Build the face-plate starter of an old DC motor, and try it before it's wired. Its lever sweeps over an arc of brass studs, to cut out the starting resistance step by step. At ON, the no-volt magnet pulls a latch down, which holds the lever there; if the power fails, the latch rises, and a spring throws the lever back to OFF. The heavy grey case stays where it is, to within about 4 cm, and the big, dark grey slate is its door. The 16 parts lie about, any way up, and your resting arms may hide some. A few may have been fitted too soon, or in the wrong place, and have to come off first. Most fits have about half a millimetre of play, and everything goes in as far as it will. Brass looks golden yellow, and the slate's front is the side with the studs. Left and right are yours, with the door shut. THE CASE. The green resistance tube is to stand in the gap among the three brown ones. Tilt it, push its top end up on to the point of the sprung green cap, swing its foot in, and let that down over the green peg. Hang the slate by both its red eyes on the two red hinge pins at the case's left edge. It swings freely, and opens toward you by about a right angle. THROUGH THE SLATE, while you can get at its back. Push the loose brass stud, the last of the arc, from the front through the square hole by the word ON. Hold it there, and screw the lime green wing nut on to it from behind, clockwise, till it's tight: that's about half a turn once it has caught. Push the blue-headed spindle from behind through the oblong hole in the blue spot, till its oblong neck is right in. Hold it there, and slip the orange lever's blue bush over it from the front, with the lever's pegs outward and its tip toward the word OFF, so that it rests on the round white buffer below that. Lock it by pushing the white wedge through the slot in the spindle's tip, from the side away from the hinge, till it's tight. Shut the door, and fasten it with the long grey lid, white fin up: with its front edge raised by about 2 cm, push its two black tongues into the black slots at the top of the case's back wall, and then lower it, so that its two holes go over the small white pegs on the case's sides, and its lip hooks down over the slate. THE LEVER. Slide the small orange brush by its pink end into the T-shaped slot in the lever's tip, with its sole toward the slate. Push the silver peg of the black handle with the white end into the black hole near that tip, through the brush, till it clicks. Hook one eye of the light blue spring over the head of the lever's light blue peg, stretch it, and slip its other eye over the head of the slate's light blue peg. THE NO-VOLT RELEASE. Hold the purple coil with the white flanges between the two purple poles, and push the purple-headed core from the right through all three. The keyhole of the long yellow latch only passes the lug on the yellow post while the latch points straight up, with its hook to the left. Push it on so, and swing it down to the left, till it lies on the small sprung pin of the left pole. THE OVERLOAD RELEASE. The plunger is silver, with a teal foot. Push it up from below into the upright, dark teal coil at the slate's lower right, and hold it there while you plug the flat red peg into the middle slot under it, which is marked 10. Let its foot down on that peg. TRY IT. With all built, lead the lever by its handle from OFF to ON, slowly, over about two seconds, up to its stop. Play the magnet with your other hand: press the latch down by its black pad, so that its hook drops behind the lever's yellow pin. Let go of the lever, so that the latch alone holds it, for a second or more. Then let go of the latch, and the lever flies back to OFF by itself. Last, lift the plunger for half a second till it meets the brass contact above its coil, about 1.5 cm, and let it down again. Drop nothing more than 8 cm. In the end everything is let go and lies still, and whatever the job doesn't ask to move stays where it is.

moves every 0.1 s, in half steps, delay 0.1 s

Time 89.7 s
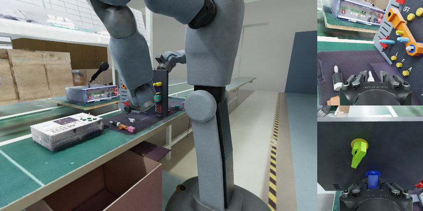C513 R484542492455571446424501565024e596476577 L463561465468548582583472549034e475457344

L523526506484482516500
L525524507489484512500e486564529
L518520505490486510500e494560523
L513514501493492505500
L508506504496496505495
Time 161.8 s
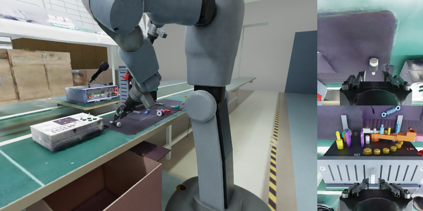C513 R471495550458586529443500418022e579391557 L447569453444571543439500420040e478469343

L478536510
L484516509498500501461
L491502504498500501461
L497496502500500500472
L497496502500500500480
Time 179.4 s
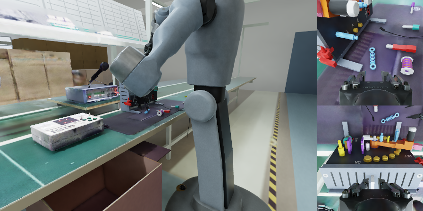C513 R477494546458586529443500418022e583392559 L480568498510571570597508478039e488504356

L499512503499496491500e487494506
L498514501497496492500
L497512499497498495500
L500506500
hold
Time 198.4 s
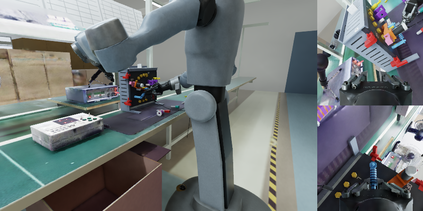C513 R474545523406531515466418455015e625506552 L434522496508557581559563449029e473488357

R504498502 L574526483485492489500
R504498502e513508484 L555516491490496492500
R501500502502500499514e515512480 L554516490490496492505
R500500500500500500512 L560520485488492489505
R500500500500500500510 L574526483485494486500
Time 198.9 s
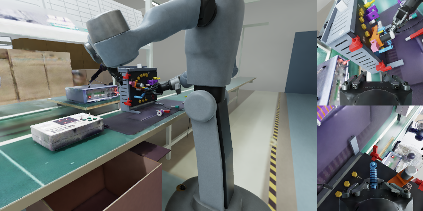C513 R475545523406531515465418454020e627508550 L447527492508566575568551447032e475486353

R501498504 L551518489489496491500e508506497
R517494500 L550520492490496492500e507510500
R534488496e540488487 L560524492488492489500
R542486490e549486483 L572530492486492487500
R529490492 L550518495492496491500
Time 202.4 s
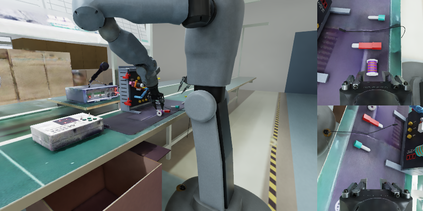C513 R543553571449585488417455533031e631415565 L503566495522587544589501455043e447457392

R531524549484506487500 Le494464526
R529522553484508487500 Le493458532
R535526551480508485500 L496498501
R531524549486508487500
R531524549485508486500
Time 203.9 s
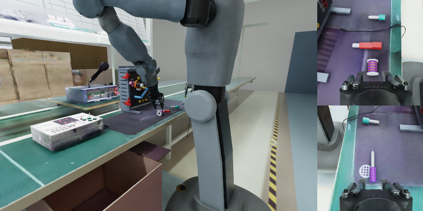C513 R562566594471588462416497555035e623435575 L502566495521587544589501455043e445446401

R507504510
R508506512498502497500e499516503 Le499482520
R507506507496502498500e502520503 Le499480520
R502504506
R502502503
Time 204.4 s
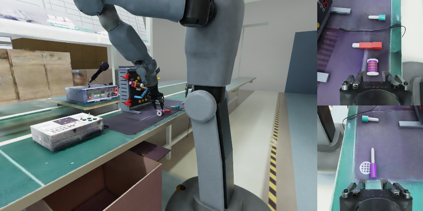C513 R564567596472587459417500556035e621437576 L502566495521587544590501455043e445443403

hold
hold
hold
hold
hold
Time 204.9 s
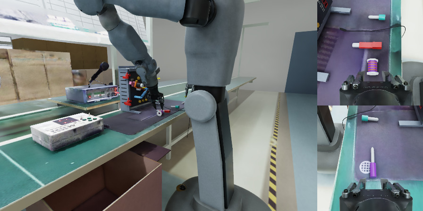C513 R564567596472587459417500556035e621437576 L502566495521587544590501455043e445444404

hold
R490516485505498497500 L508516519
R477530470508498494500 L516534537
R474530462504498495500 L515538536
R483530473 L507534524
R495520486500498500465e495512503 L501520512500500500460
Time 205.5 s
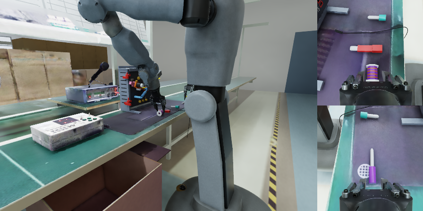C513 R560573592475589463417500556035e619437577 L505572500522587544589501455043e445448412

R499506496500498500465e507510500 L499506506500500500460
R499500498500500500477 L498500504502500499468
R498500501500500500483 L499500503502500499476
R500500500500500500483 L498500501500500500475
R500500500500500500483 L499500498500500500475
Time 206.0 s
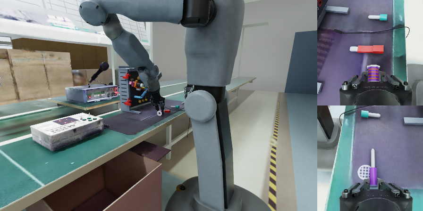C513 R560574591476589462416500555018e619438577 L505574501522587545589500455026e445449413

R500478500 L500478500
R500456500 L501454502
R494444499 L502440506
R494444499 L502442503
R494466499 L503466501
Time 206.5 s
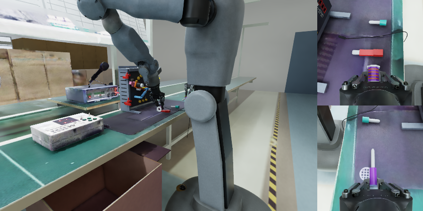C513 R560566591476590462416501555018e625437574 L505565501522587544590500455026e445445411

R494490499 L503486501
L503498498
hold
hold
R490492500506500508490 L500470510501500504490
R478484500512500518490 L498442521503502508490
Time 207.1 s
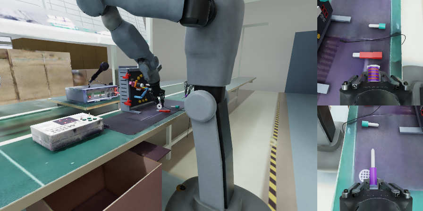C513 R559563591475590463416499555018e630438572 L505562501521587544590501455026e445442409

R469478497511500524490 L500432529507504507490
R462476494511498524490 L499442534508504512490
R462474497514498524490 L496444544509504516490e511450536
R463474496513500523490e570596447 L499448544509504513490e512444543
R460472498511500524490 L494456548510504515490
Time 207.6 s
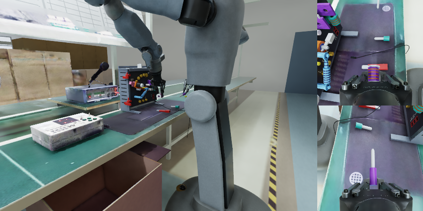C513 R553559592459588474418477552018e647452562 L504547510514586549588512454026e447432414

R461470500514498524490 L495462552510504518490
R467476498513500523490e533560456 L497462556511506519490e519458555
R468476496511500524490 L494460558511506519490e524450559
R467476498514498524490 L490460560512504521490
R472478498513498523490 L490462560511504519490
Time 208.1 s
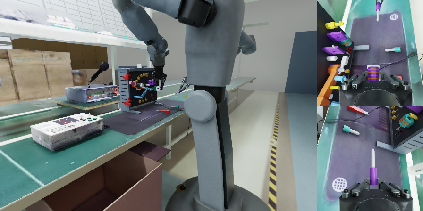C513 R545553592442580484425455548018e657468551 L503537524502583556582530452026e451422426

R472476498512498521490 L494462558511506519490e530462550
R470476499515498521490 L491458564514504520490e534456552
R470476499515498521490 L490462560511504519490
R471478496512500521490 L490462560511504519490
R470476499513500523490 L490458563512504521490
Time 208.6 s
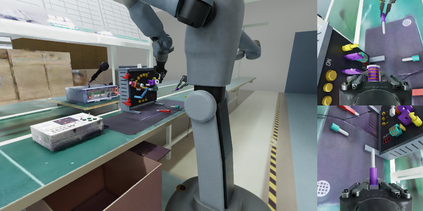C513 R538548592428569493435436540018e661477542 L501528539491576564574548453026e458414438

R472476498513498523490 L493460561512504518490
R468476496515498526490 L489478551509504513490
R464474493519498531490 L482496541507502510490e514498527
R465476488517498532490e501538463 L484504523502500506490
R464476491517500532490e498532470 L493502507
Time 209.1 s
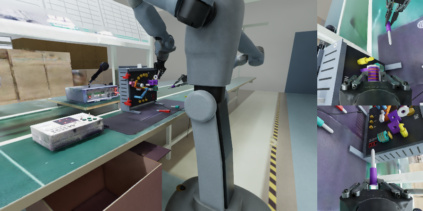C513 R529542591413550501452417528018e662488533 L499522551484569570565561455026e462412446

R468480488519500531490
R468482486517498532490
R468480488518500534490e486532480
R469482490518500534490e488520494
R471490483518498529490
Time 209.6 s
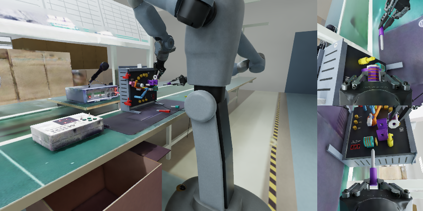C513 R521535588402521507480403510017e659498525 L498522551484569570565561455026e463412446

R472488488516500530490
R470486489517500532490e475526505
R472486490517500532490e474516523
R475492488517500527490
R477494491514500524490
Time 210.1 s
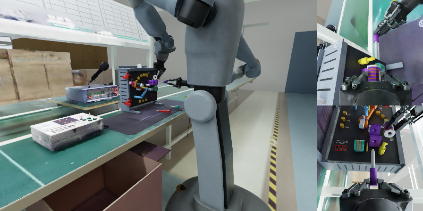C513 R513531584401491507509401493017e653506525 L498522552484569570565561455026e463412446

R482496495510500518490e473518514
R487496499505502511490e486502519
R490500492503500505490
R492500491
R492498496502500503490
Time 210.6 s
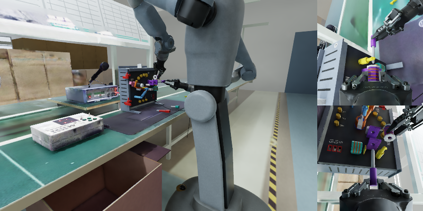C513 R509530582403479506520403486017e648510526 L498522552484569570565561455026e463412446

R491496494503500505490
R491498494
R494500495501500504490
R496498498e498496508
Re502494511
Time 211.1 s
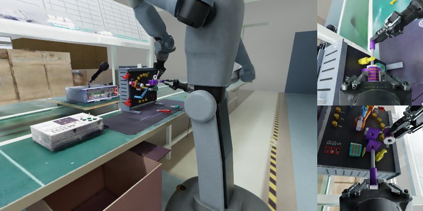C513 R507529580403475506524404484017e646512526 L498522552484569570565561455026e463412446

hold
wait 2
L498502501
L495506503501502502490
L493510505
L493514505
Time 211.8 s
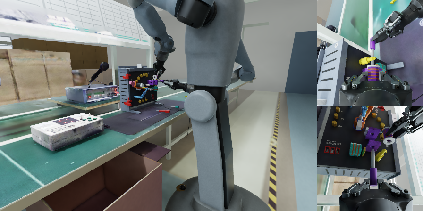C513 R507529580403475506524404484017e646511527 L497522552484569571564562455026e463412447

L495512506
L497508502
L497508502
L497510502
L495512503
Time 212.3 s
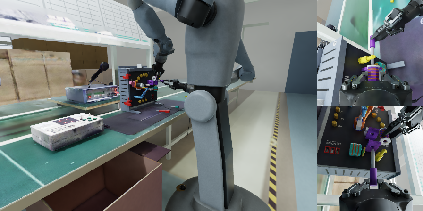C513 R507529580403475506524404484017e646511527 L496525553484569571564562455026e462413447

L495510503
L497506502
Le493510497
Le493510497
hold
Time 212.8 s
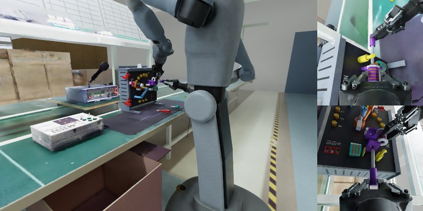C513 R507529580403475506524404484017e646511527 L495526554484569571564562454026e462415448

hold
hold
R497502495501498497490 L497506502
R494502492501496497490 L492514506
R494500492 L488518508
R497500495 L490518507
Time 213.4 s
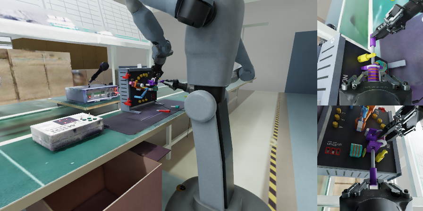C513 R507529580403476505523404484017e646511527 L494528554484569571564562455026e461417448

L492514506
L497508502e492516498
L497508502e491518497
L497508502
L495508503
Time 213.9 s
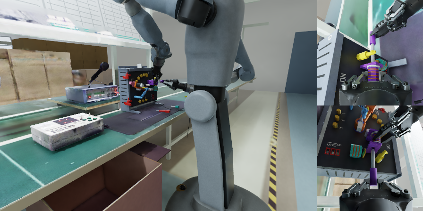C513 R507529579403476504523404484017e646511528 L493530555484569571564562454026e460420448

L493510505
Re503492508 L495510503
Re503492508 L498506501
hold
hold
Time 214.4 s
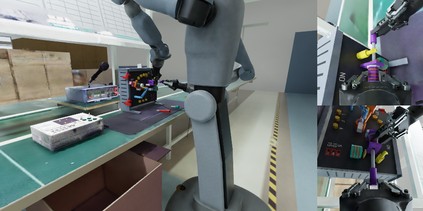C513 R506530579403476504523404485017e646510528 L491532556484569571564562455026e460421449

hold
L503502501501498497490
R500498500
R494498492
R491500484
R490502482
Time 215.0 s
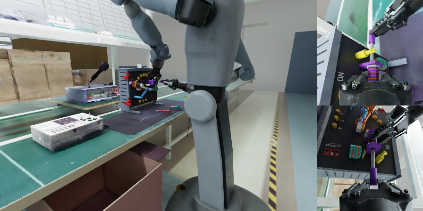C513 R506529579403476504523404484017e646510528 L492532556484569570565561455026e459421449

R490504482
R493500486
R494500487
R492500488
R491500487 Le494508495
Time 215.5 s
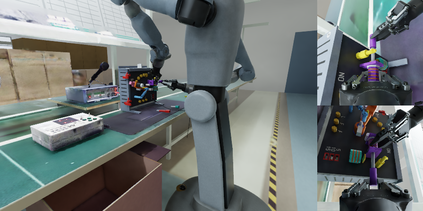C513 R504529576403476504523404484017e646511527 L492532556484569571565561455026e459422449

R493500486 Le495508496
R495500489 L504502499
hold
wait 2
R495500489 L502500499500500500514
R490500482 L500500500500500500510
